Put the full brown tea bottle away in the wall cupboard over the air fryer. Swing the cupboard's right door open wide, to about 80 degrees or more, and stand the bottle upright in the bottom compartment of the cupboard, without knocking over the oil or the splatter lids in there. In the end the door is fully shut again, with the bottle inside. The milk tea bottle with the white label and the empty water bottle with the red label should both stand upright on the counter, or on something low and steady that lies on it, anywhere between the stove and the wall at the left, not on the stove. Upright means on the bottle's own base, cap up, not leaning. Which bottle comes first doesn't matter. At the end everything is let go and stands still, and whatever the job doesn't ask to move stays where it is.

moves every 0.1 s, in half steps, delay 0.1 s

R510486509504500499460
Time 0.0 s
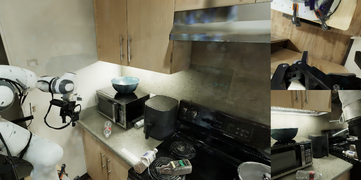C520 R390644470490597478411501545088e370550370

R520472520507502497460
R541446540515504494463
R561422556521504492472
R580400571526506488481
R591388577527506488491
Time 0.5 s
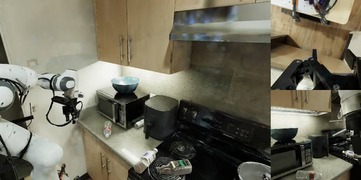C520 R395636476491599486412499548048e370550371

R595382582529504485500
R595380584530504484500
R595380584530504484500
R596382586529504485500
R596384586529502485500
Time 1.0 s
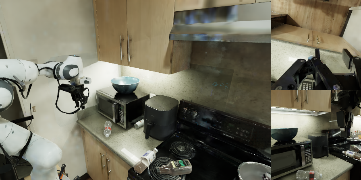C520 R409617488498600504414497551048e370549372

R599384587529502485500
R599382587528502483500
R600382585528502483500
R600380585528502483500
R600378585527500481500
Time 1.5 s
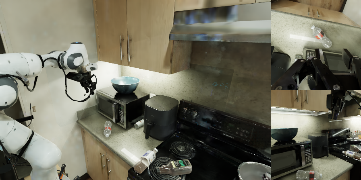C520 R424596502507597523415494553048e372548377

R599378583527500481500
R599376583529500481500
R600376580528500479500
R600374580528500479500
R601374578530498476500
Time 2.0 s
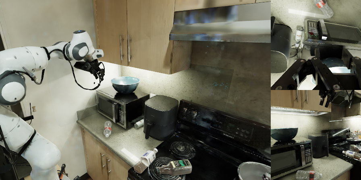C520 R440574516518590541416492553048e377546384

R601372576530498476500
R600370574529498474500
R599370572528498472500
R599368572530498472500
R600366569530496472500
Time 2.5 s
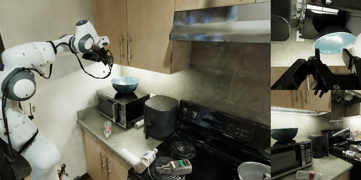C520 R455551528529576558415493552048e382545391

R600366569530496472500
R602366569529496470500
R595372567530496472500
R590378565528496472500
R576398555523498476500
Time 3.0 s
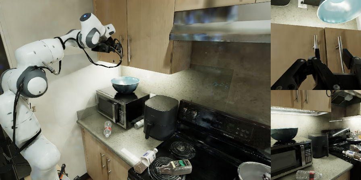C520 R471528538539558571413497550048e389545400

R564414547519498482500
R544442533512498487500
R530462523507498491500
R518476515504498494500
R514484508502498495500
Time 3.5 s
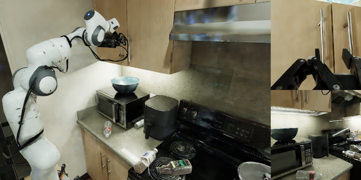C520 R478517544543548576413499550048e395546407

R511486507
R510488505
R510490505
R508494504
R503498503
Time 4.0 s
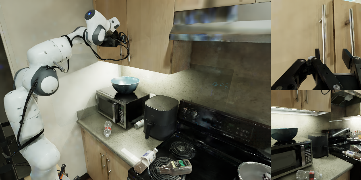C520 R480516545544547577413500549048e396546408

hold
hold
hold
hold
hold
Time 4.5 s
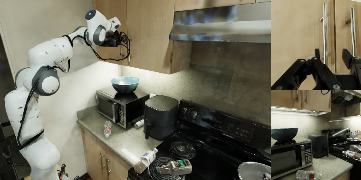C520 R480515545544547577413500549048e396546409

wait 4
R508512510
R514522520
R528538541500498500500
R539552558
R534542551
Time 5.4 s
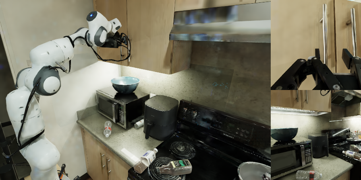C520 R482518548543547577413500549048e397547410

R534542558
R534536562
R530528557
R528524553
R521512539
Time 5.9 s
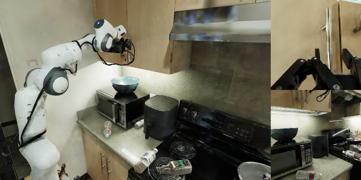C520 R488528558542547577412499548048e403549417

R512504527
R505498519
R500494513
R500496511499498498460
R499498509499498498460
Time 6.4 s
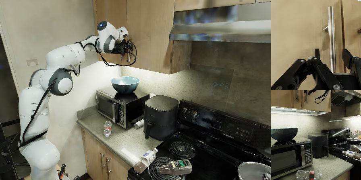C520 R490529560542547578412499548046e405550420

R499500509499498498460
R499500509499498498464
R498500507499498498474
R500500504499500498482
R503500503499500498487
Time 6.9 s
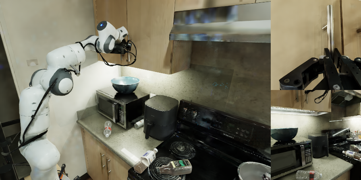C520 R490528561542546578412500547013e405551420

R503500503499500498487
R503500503499500498487
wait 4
R495500493
R488500485499496498490
R473500461499492498490
R456500439500488500490
R442500413498486501490
R432502391498486501490
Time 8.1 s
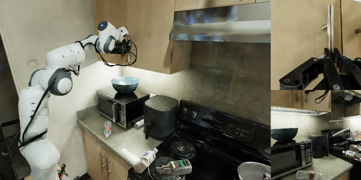C520 R488528559538546580410500543013e403549417

R429502383498488501490
R429502373499488503490
R433500365499488503490
R436500362499488503490
R440500356499488503490
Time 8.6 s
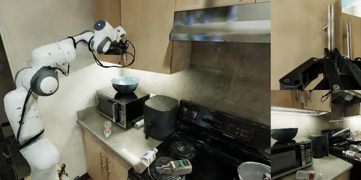C520 R480528547531546583406502534013e395546406

R446500354501488504490
R452500354501488504490
R458500353501488504490
R467500352501488504490
R472500355503488503490
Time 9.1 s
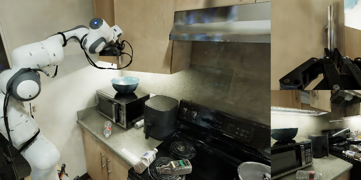C520 R473528529523548585403502525013e386544392

R479500356504488505490
R485500356504488505490
R491500360504488505490
R498500362506488504490
R503500364506488504490
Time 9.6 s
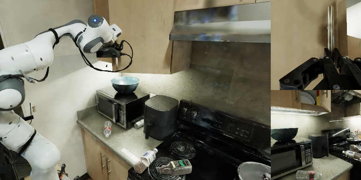C520 R470528510514549586401502515013e381546379

R508500367506490504490
R516500370506490504490
R521500373506488504490
R523500378506488504490
R529500383506488504490
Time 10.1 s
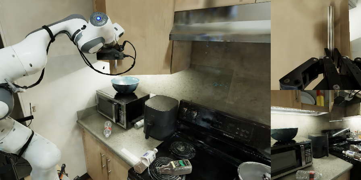C520 R471528490506549587400502505013e379548370

R535500387506488504490
R535500393504488505490
R541500397504486505490
R544500400504486505490
R546500406504486505490
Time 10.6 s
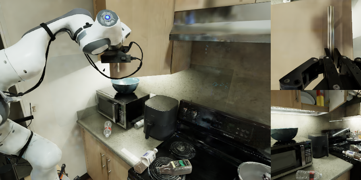C520 R477528471498548588400502497013e382550365

R551500408502484506490
R553500414502484506490
R555500418502484506490
R540500442502488506490
R539500449500490506490
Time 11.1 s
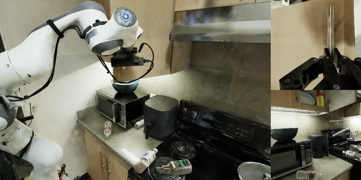C520 R486528455490547588401502487013e390550365

R535500457500490504490
R535500457500490506490
R534500460500492506490
R529500464500496506490
R527500469500496506490
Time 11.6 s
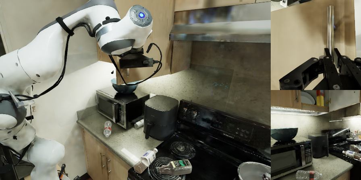C520 R492528447484547587402502481013e398549368

R523500475
R521500475502498506490
R521500477
R521500477502498506490
R521500477502498506490
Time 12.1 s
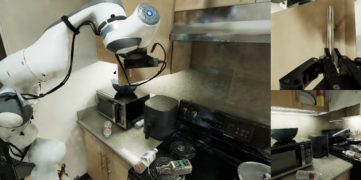C520 R495528444482548586402502478013e403549371

R516500481504500505490
R512500485504502505490
R508500488505502507490
R507500489505502507490
R507500489505502507490
R507500489505502507490
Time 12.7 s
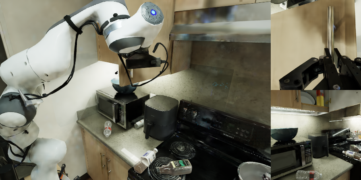C520 R496528443481549585403502477013e405549371

R507500491505502507490
R504500492502500506490
hold
hold
R494500502
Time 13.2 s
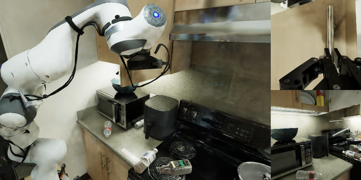C520 R498528441481547586402501478013e406550371

R494500502
R493500503
R493500503
R494500502
R494500502
R494500502
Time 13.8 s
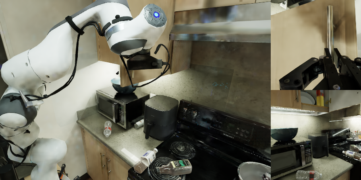C520 R498528441481547586402500478013e406550371

R496500501
R496500500
hold
hold
hold
R497500499502500499523
